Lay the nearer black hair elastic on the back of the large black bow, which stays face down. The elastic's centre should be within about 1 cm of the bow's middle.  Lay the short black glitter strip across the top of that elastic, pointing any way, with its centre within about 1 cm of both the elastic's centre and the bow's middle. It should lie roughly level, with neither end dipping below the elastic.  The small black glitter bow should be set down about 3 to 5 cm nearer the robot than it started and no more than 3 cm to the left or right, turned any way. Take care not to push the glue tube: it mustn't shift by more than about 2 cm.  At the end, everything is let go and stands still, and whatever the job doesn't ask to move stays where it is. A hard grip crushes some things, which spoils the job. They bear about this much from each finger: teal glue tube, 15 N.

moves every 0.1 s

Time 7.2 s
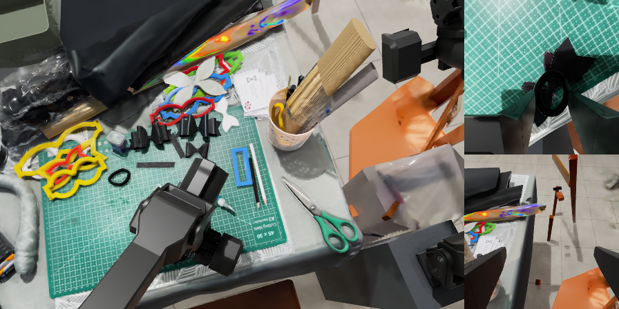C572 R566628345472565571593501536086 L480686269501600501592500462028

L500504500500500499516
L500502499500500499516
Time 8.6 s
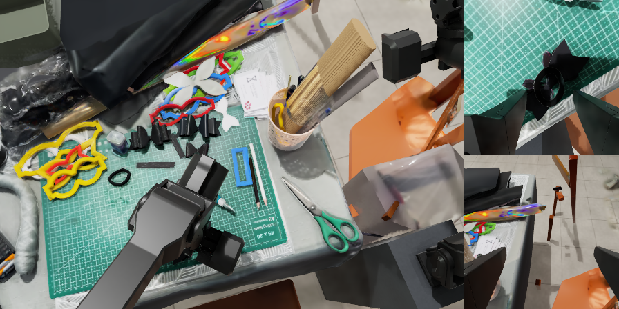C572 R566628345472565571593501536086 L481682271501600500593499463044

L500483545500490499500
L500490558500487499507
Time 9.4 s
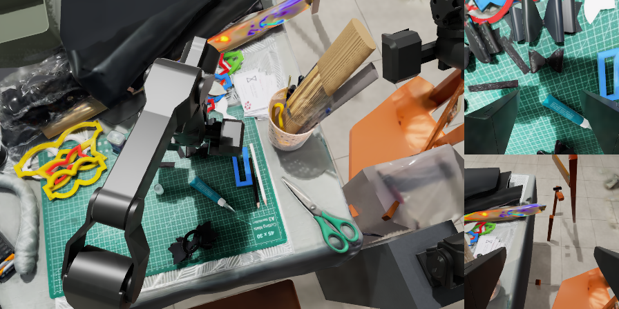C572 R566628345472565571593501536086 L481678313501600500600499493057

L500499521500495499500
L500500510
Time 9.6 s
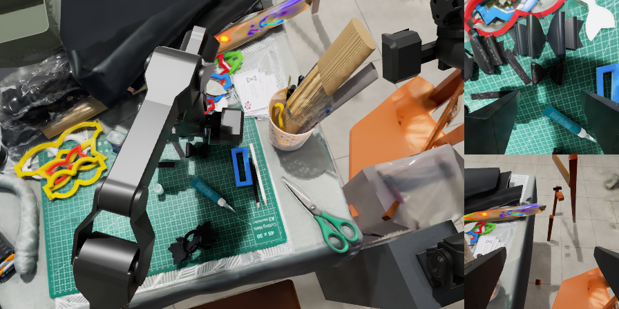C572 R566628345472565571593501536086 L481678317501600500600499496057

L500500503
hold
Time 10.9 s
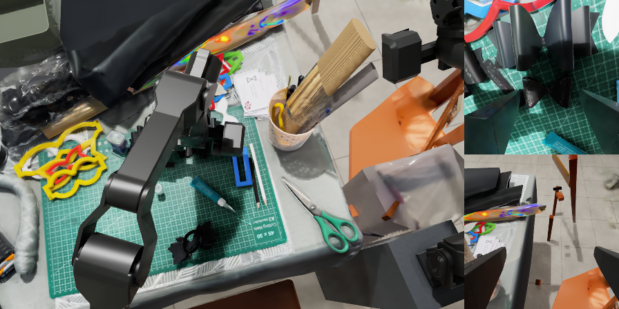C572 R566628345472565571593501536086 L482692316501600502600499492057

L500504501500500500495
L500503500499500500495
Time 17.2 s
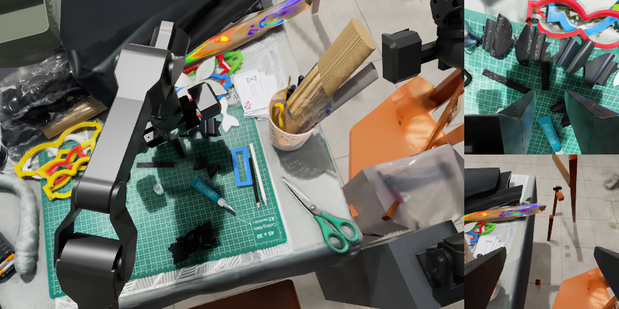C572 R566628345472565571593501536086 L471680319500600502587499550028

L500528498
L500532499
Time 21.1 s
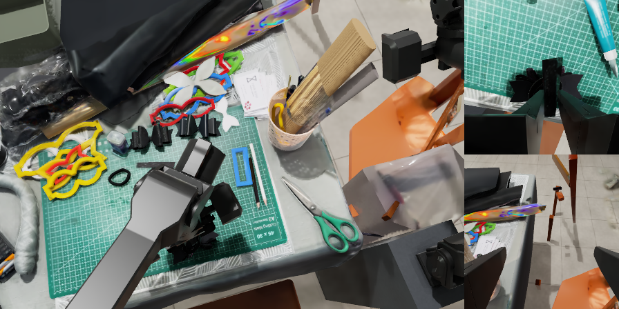C572 R566628345472565571593501536086 L480679271499600500587500549011

L505498480
L502498492
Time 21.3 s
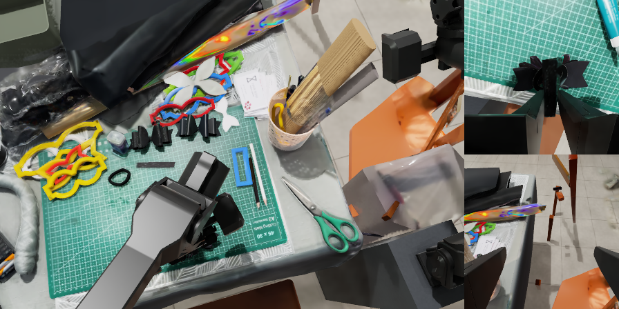C572 R566628345472565571593501536086 L481678268499600500587500549011

L500498498
L500497502
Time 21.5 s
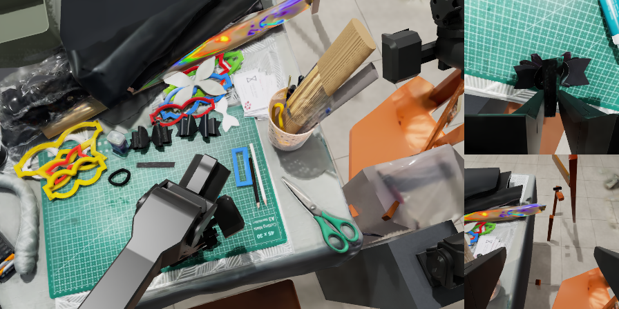C572 R566628345472565571593501536086 L481678268499600500587500549011

L501498501
L501498501
L501498501
hold
L501498501
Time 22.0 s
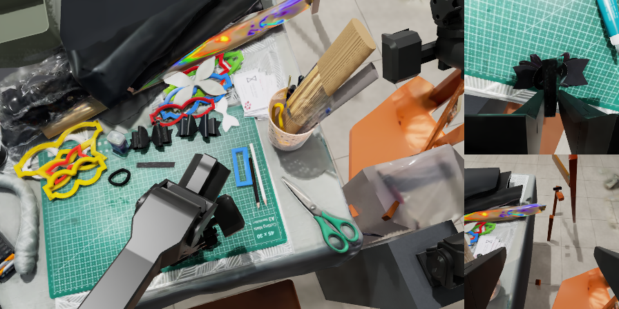C572 R566628345472565571593501536086 L481678268500600501587500549011

hold
hold
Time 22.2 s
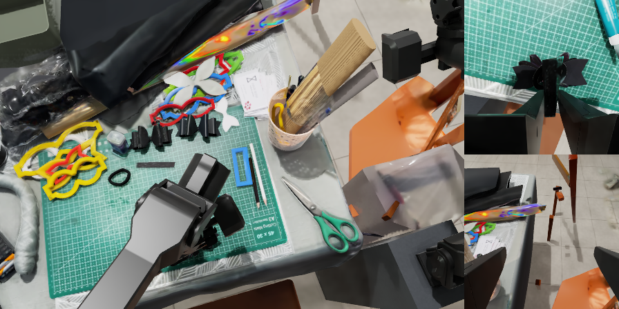C572 R566628345472565571593501536086 L481678268500600501587500549012

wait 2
L501508500
L500516499
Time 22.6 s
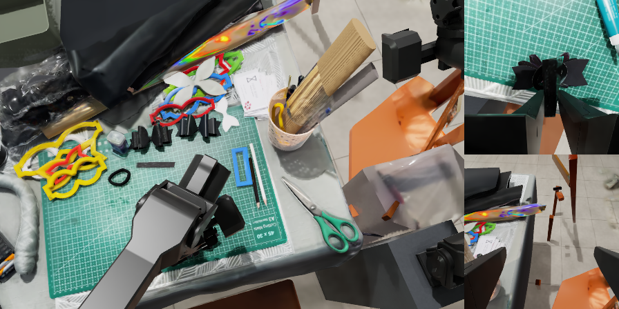C572 R566628345472565571593501536086 L481678268500600501587500549012

L500519499
L501516499499500499500
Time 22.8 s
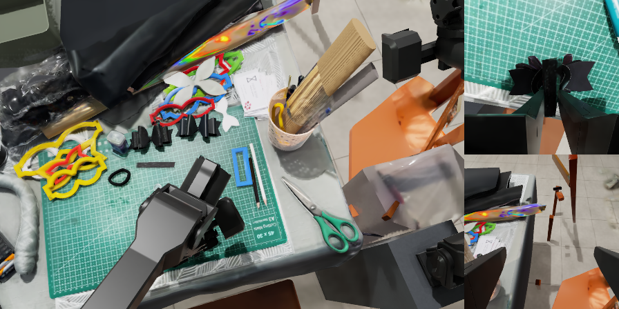C572 R566628345472565571593501536086 L481683268500600502587499549012

L500511499
L500507499
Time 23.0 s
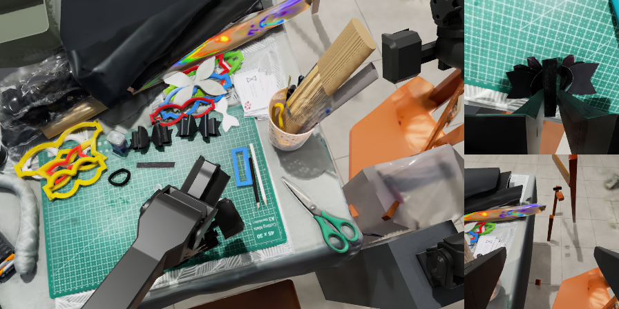C572 R566628345472565571593501536086 L481685268500600501587499550012

L500503500
hold
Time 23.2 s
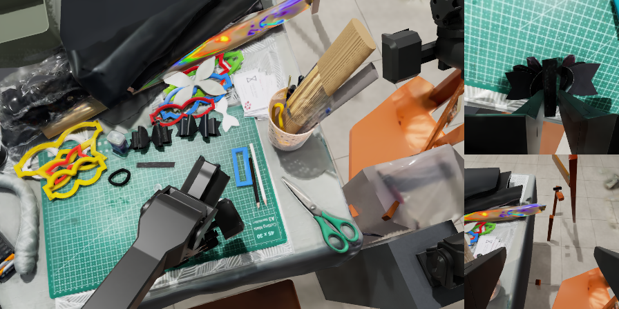C572 R566628345472565571593501536086 L481685268500600501587499550012

hold
hold
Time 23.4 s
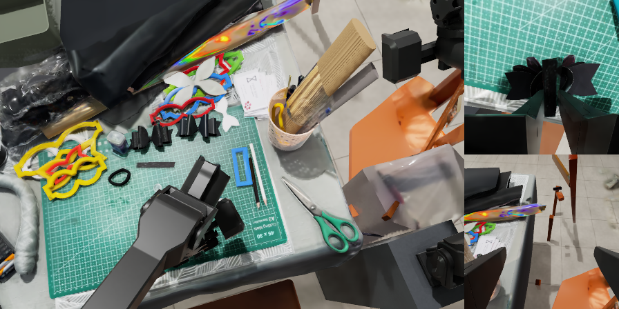C572 R566628345472565571593501536086 L481685268500600501587499550012

L500501500500500500514
L500501500500500500514
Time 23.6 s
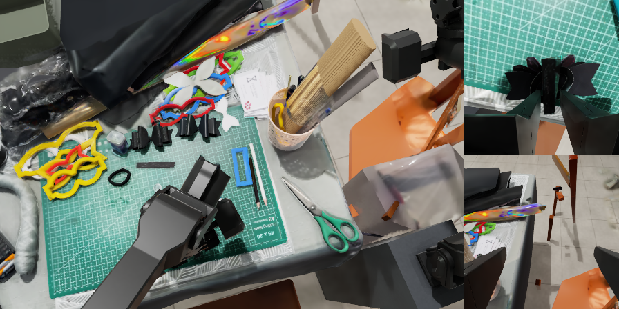C572 R566628345472565571593501536086 L481685268500600501587499550023

L499501499500500500508
hold
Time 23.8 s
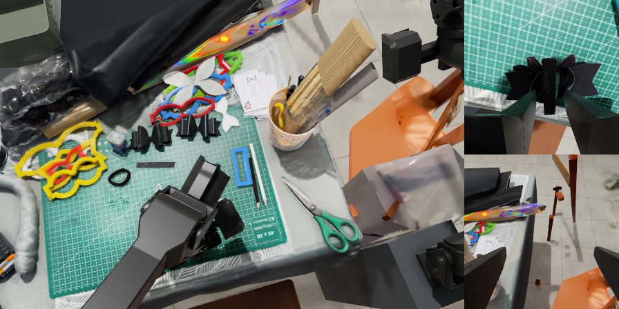C572 R566628345472565571593501536086 L481686268500600501587499550026

hold
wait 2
L500492500
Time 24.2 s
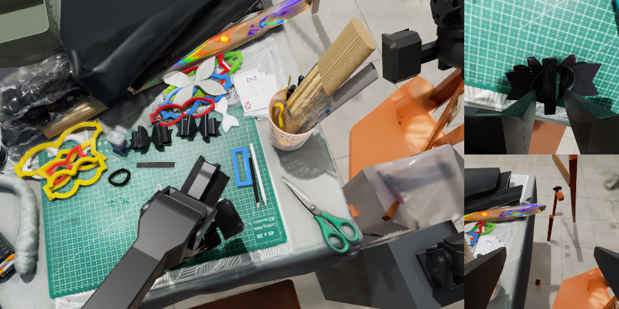C572 R566628345472565571593501536086 L481685268501600501587499550026

L500483500
L500470501500500500518
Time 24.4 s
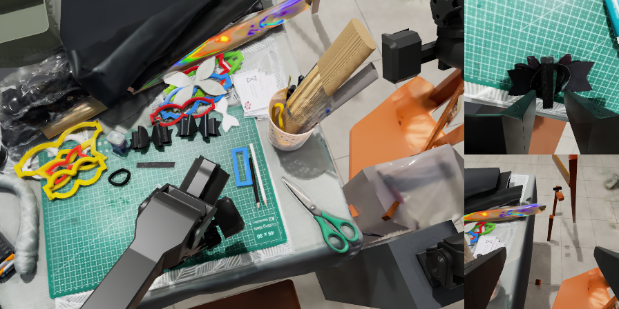C572 R566628345472565571593501536086 L481681268501600501587499550031

L499463499500500500518
L500463500500500500519
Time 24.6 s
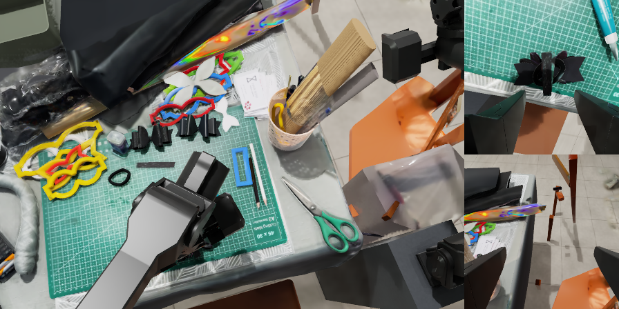C572 R566628345472565571593501536086 L481674268500600501587499550048

L500468500500500500509
L500477500500500500510
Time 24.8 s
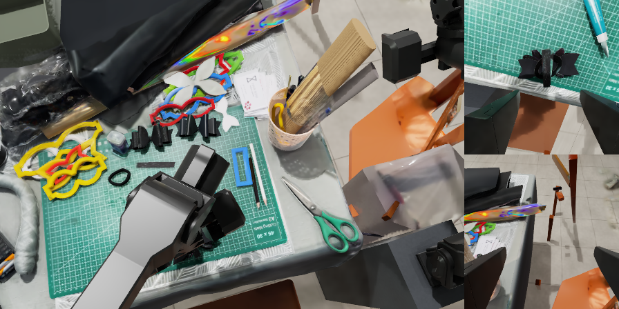C572 R566628345472565571593501536086 L481668268500600501587499550057

L499485500
L500493500
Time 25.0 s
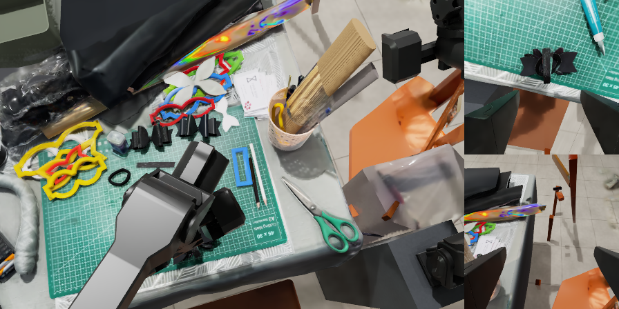C572 R566628345472565571593501536086 L481665268500600501587499550058

hold
hold
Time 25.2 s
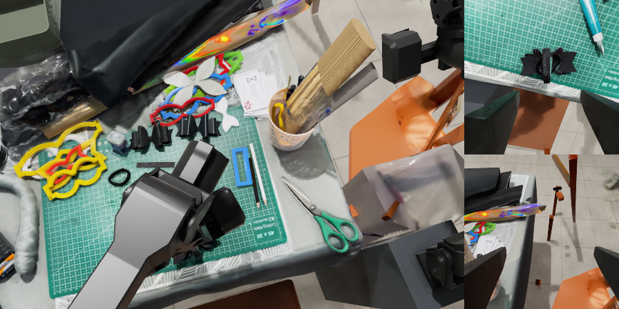C572 R566628345472565571593501536086 L481665268500600501587499550058

hold
hold
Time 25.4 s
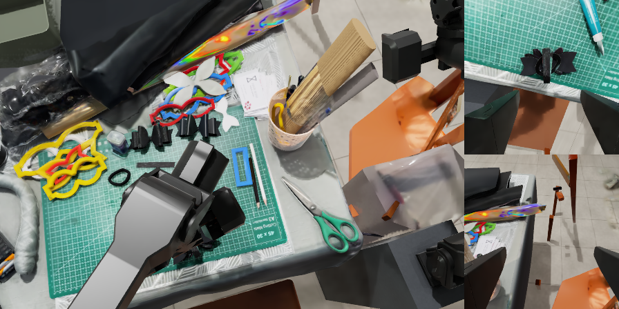C572 R566628345472565571593501536086 L481665268500600501587499550058

hold
hold
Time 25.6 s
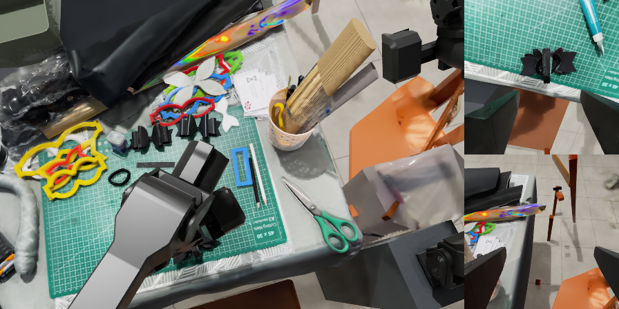C572 R566628345472565571593501536086 L481665268500600501587499550058

hold
hold
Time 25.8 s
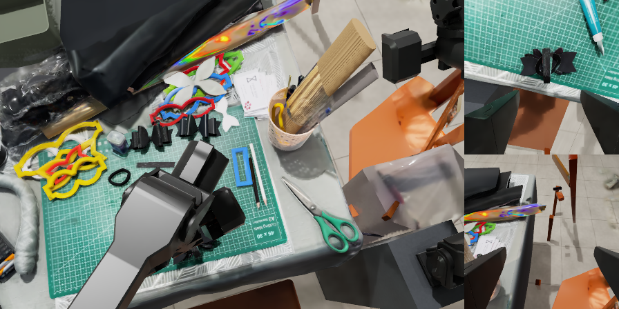C572 R566628345472565571593501536086 L481665268500600501587499550058

hold
hold
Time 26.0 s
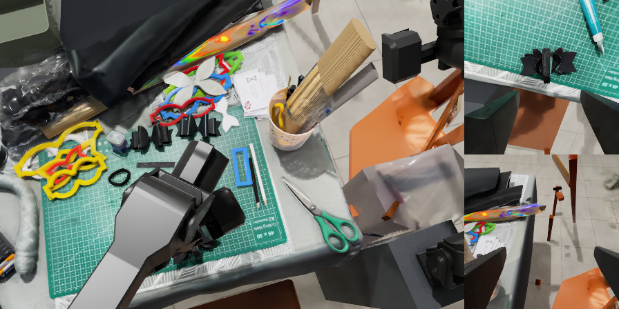C572 R566628345472565571593501536086 L481665268500600501587499550058

hold
hold
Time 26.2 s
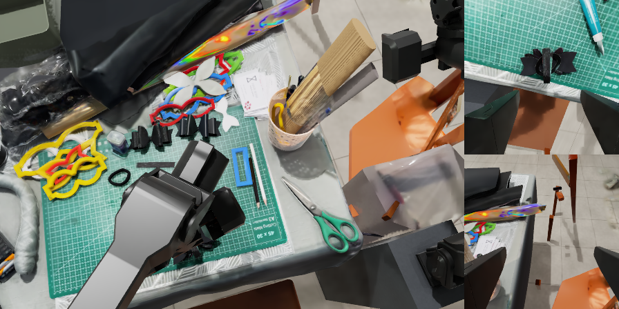C572 R566628345472565571593501536086 L481665268500600501587499550058

done
